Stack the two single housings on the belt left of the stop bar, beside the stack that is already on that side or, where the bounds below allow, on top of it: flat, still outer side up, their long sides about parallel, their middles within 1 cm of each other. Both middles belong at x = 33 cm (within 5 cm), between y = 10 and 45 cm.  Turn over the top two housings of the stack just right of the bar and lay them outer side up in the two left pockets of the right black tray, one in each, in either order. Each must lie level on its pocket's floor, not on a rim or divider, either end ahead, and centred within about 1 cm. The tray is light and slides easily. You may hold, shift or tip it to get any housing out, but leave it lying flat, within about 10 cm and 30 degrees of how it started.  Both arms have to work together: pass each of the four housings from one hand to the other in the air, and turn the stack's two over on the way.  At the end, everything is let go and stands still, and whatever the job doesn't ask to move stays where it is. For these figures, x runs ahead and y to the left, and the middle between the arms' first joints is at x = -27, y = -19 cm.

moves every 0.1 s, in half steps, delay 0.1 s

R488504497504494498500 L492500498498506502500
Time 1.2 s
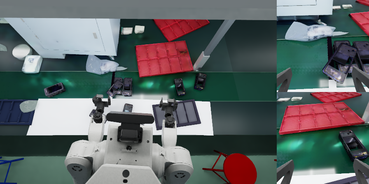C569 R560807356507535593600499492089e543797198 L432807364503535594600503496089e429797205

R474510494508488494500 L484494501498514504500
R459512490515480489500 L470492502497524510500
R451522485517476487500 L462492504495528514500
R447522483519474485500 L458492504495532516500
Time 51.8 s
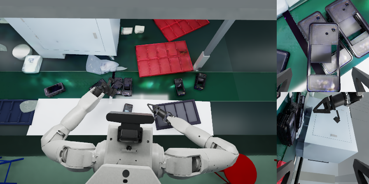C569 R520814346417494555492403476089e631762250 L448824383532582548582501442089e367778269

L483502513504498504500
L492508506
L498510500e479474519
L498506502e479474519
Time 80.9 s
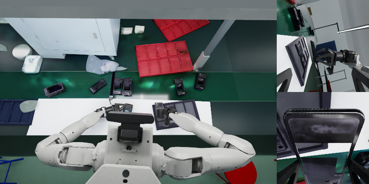C569 R547827334476592531403479487073e641743253 L477817345595487529495403475089e362776255

R519530485493496476490
R508516496497498488490
R504516498498500492490
R504518498498500492490
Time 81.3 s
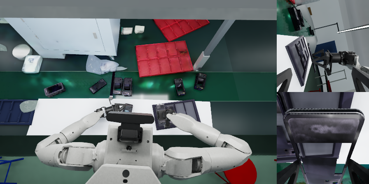C569 R551832331488596527401492485073e640747253 L477817345595487529495403475089e362776255

R506520498498500492490
R500518496498498494490
R502512498
R502512498
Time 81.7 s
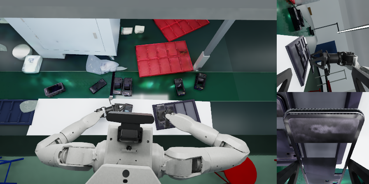C569 R552835330493596526401497485073e638749254 L477817345595487529495403475089e362776255

R500514498500500498490
R500518498
R496516498498500498490
R498508498
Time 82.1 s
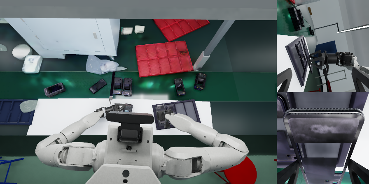C569 R552837331495596526401499485073e638750254 L477817345595487529495403475089e362776255

R498504498
hold
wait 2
R500520496
R502536494
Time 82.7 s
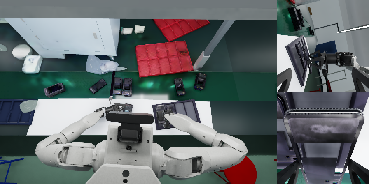C569 R552838331495596526401499485073e637751255 L477817345595487529495403475089e362776255

R502532494
R498526492
R498522498
R500524500500500498490
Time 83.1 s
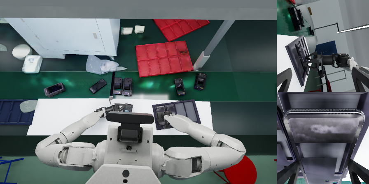C569 R553844330496597525401500485073e636753254 L477817345595487529495403475089e362776255

R500522498
R498516496
R498514498
R502516498
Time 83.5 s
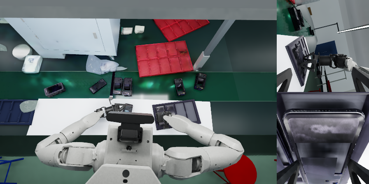C569 R553847330497597525401500485073e635755255 L477817345595487529495403475089e362776255

R500518498
R498512496
R498506498
hold
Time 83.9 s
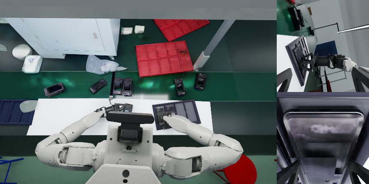C569 R553850330497597525401501485073e634756255 L477817345595487529495403475089e362776255

hold
hold
R498502500500500500514
R500502500500500500506
hold
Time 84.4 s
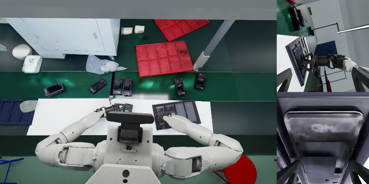C569 R553850330497597525401501485078e634756255 L477817345595487529495403475089e362776255

hold
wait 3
R504486504
R506472508
R506456506
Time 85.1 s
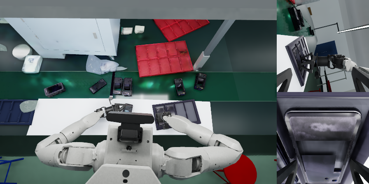C569 R552849330496597524401500485078e635756255 L477817345595487529495403475089e362776255

R506448508
R517432511498500498500
R527422514496500498500
R535426520496500498500
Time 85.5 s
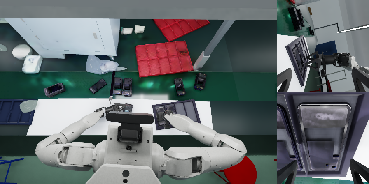C569 R554839329496597522401499485078e637751254 L477817345595487529495403475089e362776255

R541438522496500496500
R531458514494500496500
R523468511
R508480508
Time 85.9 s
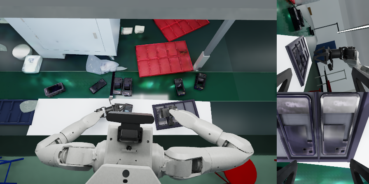C569 R560829332498598518401501486078e641744255 L477817345595487529495403475089e362776255

R502490504
R500496502
hold
R500496502
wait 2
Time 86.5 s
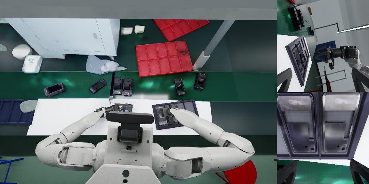C569 R561827333498598518401500485078e641743255 L477817345595487529495403475089e362776255

hold
hold
hold
hold
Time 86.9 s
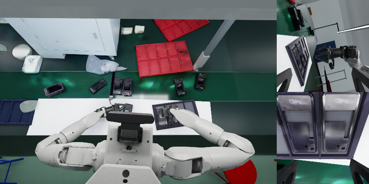C569 R561827333498598519401500485078e641743255 L477817345595487529495403475089e362776255

hold
hold
hold
hold
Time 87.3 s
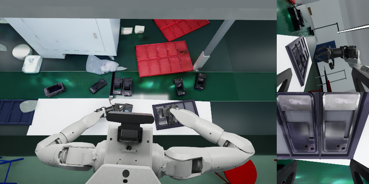C569 R561827333498598519401501485078e641743255 L477817345595487529495403475089e362776255

hold
hold
hold
hold
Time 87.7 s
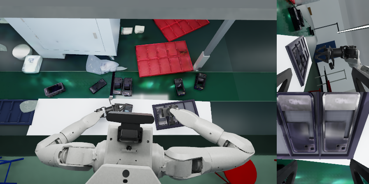C569 R561827333498598519401500485078e641743255 L477817345595487529495403475089e362776255

done
